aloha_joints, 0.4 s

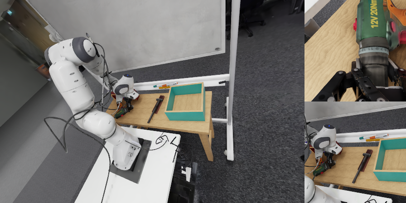R joints -7 21 25 -149 44 148 28, 303 191 -23, -34 41 -85, 79 62 -2, 45. Camera -149 -564 700, 51 51 -69, 30 -86 -41
[-0.125, 0.366, 0.440, -2.602, 0.763, 2.589, 0.481, 0.51]

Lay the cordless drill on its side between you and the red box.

[-0.121, 0.365, 0.439, -2.600, 0.760, 2.598, 0.486, 0.92]
